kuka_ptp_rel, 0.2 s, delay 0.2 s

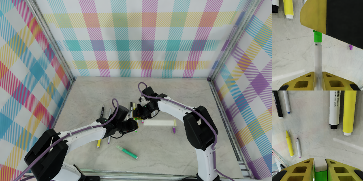R joints 34 120 89 -36 -34 40, 347 34 84, -3 64 -77, 0 -77 -64, 13. L joints -39 88 48 -10 14 -53, 278 33 96, 32 -57 -75, 6 -78 62, 8. Camera -80 4 868, 63 3 -77, 3 -100 -2

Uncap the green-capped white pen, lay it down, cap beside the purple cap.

R: PTP_REL {A1 -1.27, A2 -5.73, A3 -5.94, A4 -5.60, A5 3.64, A6 -3.49}
R: GRIP(0.0)
L: PTP_REL {A1 4.40, A2 -5.01, A3 -1.56, A4 -7.91, A5 -3.04, A6 7.11}
L: GRIP(0.0)
